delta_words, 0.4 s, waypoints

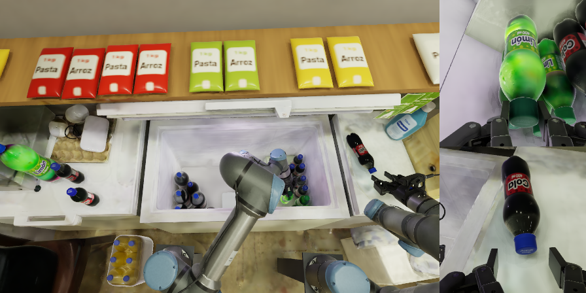R 651 1044 298, -20 66 72, 96 0 27, 55. L 354 1408 304, 33 83 -44, 81 0 59, 31. Camera 1634, -3 92 39, 100 3 0

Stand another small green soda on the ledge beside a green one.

R right 6 down 5 tipaway 1 ccw 4 tipleft 1 open 1 L right 11 down 9 near 1 tipaway 0 close 10
